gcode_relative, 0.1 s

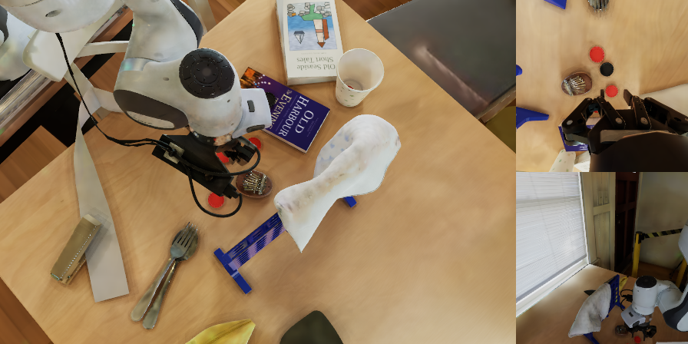R 453 126 29, 0 -1 -100, -99 -15 1, 50. Camera 687 -45 941, -16 20 -97, 77 64 0

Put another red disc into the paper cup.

G91 G1 X0.1 Y0.1 Z-0.9
